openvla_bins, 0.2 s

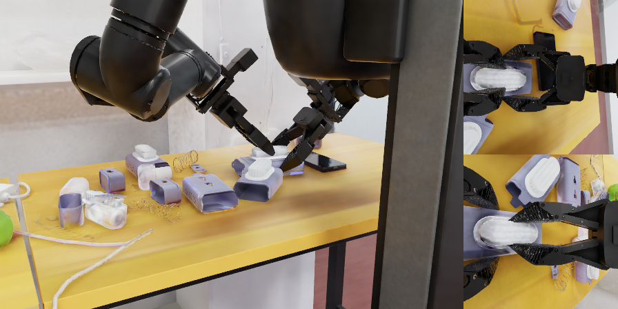R 99 28 1055, -67 74 -4, -33 -24 91, 74. L 84 -10 1039, 68 63 39, 31 24 -92, 28. Camera 309, 0 -97 -25

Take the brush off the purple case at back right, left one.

128 128 128 128 128 128 177 128 127 128 128 128 128 39
